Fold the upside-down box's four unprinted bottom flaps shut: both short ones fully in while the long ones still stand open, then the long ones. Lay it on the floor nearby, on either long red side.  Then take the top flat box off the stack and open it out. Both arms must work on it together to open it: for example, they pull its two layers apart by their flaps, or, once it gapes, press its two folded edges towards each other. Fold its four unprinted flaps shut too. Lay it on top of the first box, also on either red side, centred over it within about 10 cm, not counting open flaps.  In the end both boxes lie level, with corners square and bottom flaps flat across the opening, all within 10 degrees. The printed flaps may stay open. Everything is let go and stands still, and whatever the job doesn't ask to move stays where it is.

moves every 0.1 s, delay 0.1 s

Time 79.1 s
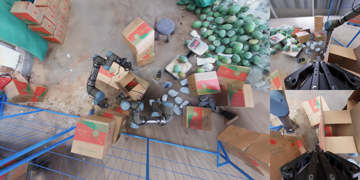C579 R443764266478594526577500564000 L466763346574553459453499412000

R545506538 L470506477
R543509536 L471508477
R534519528 L474518479
R527526522 L477526481
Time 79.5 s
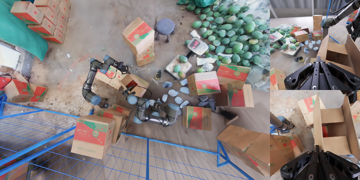C579 R458768278478594526577501564000 L456767338574554459453499412000

R516534513 L483533486
R512535510 L487534490
R506530504 L493529495
R503523502 L496522498
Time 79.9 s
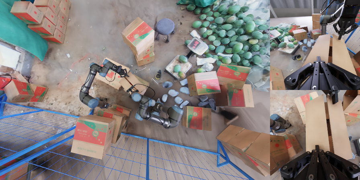C579 R464779283478594526577501564000 L450778332574554459453499412000

R500511500 L499511500
R500505500 L500504500
hold
hold
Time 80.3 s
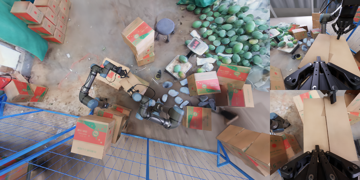C579 R464784283478594526577501564000 L450783332574554459453499412000

R503492500498500503540 L499492502501501501500
R507485500496500506540 L497485504501502501500
R516474499492500513540 L493476510502505503500
R523470499488500517540 L491473514503508504500
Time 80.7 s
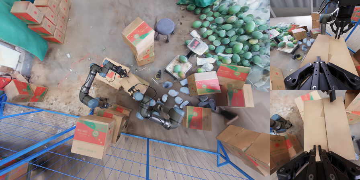C579 R466781283473594523577507564019 L449779333573555459451499413000

R531478498485500522540 L488481519504510505500
R533491499483500523540 L487495520504510505500
R534502498483500524537 L486505521504510505500
R534501499483500524525 L487505520505511505500
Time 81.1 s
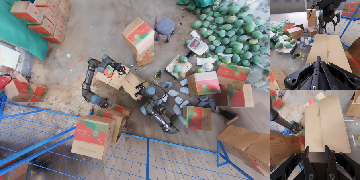C579 R477774283449586505571538559068 L445773339564561453441500419000

R534502499483500524513 L486505520504511505500
R535501500482500524500 L486505521504511505500
R531507500483500523500 L487509519504510505500
R528512500485501521500 L489514517504509505500
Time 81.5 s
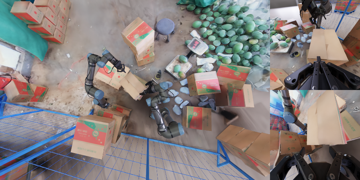C579 R489775282425566488554570547087 L440775346553567449430501428000

R517533501490501513500 L494535510502506503500
R509549502495500507500 L498552505501503502500
R500565502 L501566500
R499566502 L501565498
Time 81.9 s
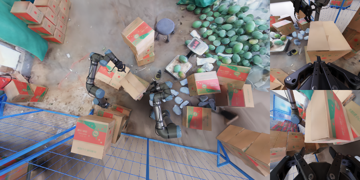C579 R495788283416551482542582538087 L438788350547571447426500433000

R495557505 L504557494
R493545507 L506545492
R491524509 L509523490
R491512509 L509511490
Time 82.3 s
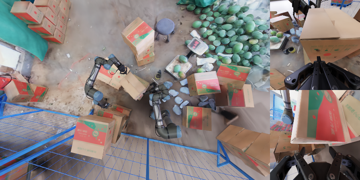C579 R494807284416551482541582538087 L439808348547571448426500433000

R494502506 L506501493
R497501503 L502501497
hold
hold
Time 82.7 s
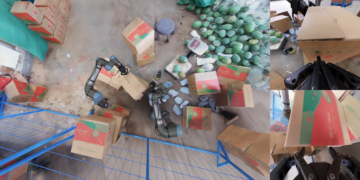C579 R492809286416551482541583538087 L441809346547571447426500433000

R498500501 L501500499
R497500503 L502500497
R497500502 L502500497
R499500501 L501500498
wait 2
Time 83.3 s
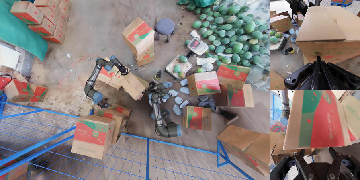C579 R491809287416551481541583538087 L442809345547571448426500433000

R500500501 L501500500
R499500501
hold
hold
hold
hold
L501500499
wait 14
R499489500 L501489499
R499477500501500499500 L501478499
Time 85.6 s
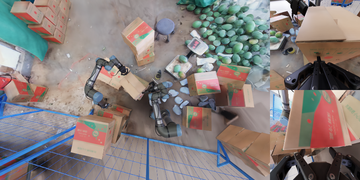C579 R491808287416551481542583538087 L442809345547571448426500433000

R499471501505500494500 L499471498
R500473501509499490500 L497474496499499500500
R499477501512498486500 L495477495499498500500
R499479501513497486500 L495478495499497500500
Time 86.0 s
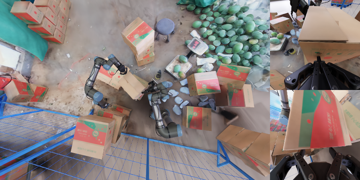C579 R491799287421559485548576544087 L441800345547571448426500433000

R498483501514497485500 L494480494
R498484501515498486500 L494482494500498499500
R497487500515498486500 L493486493500498499500
R497490500515498486500 L493489493500497499500
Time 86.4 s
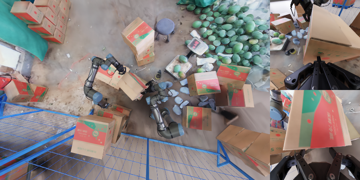C579 R490793287434575494559557557087 L438793343549571449428500431000

R497494500514497486500 L493493493
R497495500514498487500 L493495493500498500500
R497497500510498491500 L495497494
R498498500507499494500 L497498496
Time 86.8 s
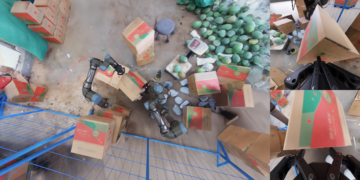C579 R490791287447585506565536567087 L436791341550571451430500429000

R499499501503499497500 L499499498
hold
hold
hold
